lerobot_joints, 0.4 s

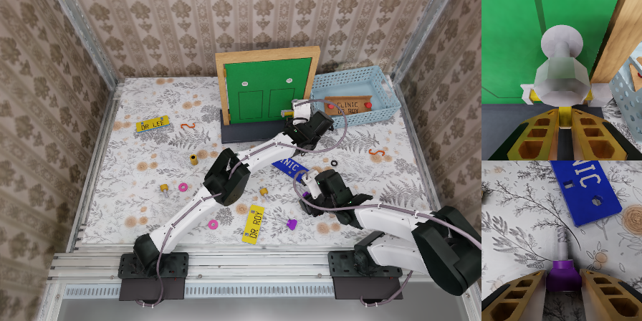R joints 33 66 13 -2 0 0, 209 -170 13, 48 31 -82, 54 -84 0, 33. L joints -54 160 143 -28 -48 -37, 487 -144 63, 87 6 -49, 7 -100 0, 12. Camera -181 22 950, 49 3 -87, 0 -100 -3
{"right_j1.pos": 33.3, "right_j2.pos": 66.1, "right_j3.pos": 13.3, "right_j4.pos": -1.5, "right_j5.pos": -0.1, "right_j6.pos": -0.1, "right_grip.pos": 36, "left_j1.pos": -54.4, "left_j2.pos": 160.2, "left_j3.pos": 142.8, "left_j4.pos": -28.1, "left_j5.pos": -47.5, "left_j6.pos": -37.0, "left_grip.pos": 13}

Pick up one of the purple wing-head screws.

{"right_j1.pos": 33.3, "right_j2.pos": 66.1, "right_j3.pos": 13.3, "right_j4.pos": -1.5, "right_j5.pos": -0.1, "right_j6.pos": -0.1, "right_grip.pos": 0, "left_j1.pos": -53.4, "left_j2.pos": 153.5, "left_j3.pos": 129.9, "left_j4.pos": -21.2, "left_j5.pos": -46.2, "left_j6.pos": -35.6, "left_grip.pos": 0}
